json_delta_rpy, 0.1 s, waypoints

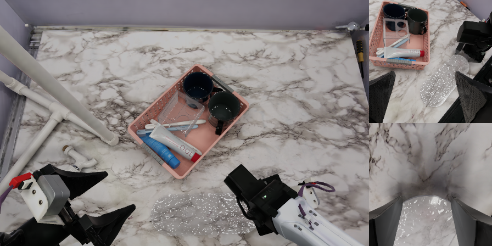R 180 -205 17, 14 -39 -91, -94 -34 0, 70. L 187 133 272, 68 -71 -20, -66 -71 27, 86. Camera 148 0 756, 34 1 -94, 2 -100 0

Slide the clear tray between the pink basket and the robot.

{"right": {"position": {"x": 1.8, "y": 27.5, "z": 0.0}, "rotation": {"roll": 3.1, "pitch": 1.2, "yaw": -2.9}, "grip": 0.82}, "left": {"position": {"x": 0.0, "y": 0.0, "z": 0.4}, "rotation": {"roll": 0.0, "pitch": -0.1, "yaw": 0.0}}}
